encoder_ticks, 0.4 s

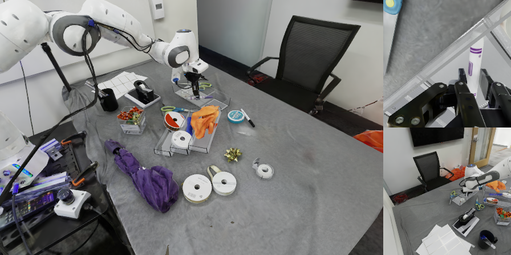R joints 5 66 -2 -63 -4 135 41, 788 31 24, 11 -7 -99, 58 81 1, 23. Camera 269 -714 629, 39 62 -68, 82 -57 -6
2100,2805,2024,1336,2004,3590,2510,23

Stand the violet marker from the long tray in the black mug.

2113,2817,2011,1344,1999,3604,2510,23
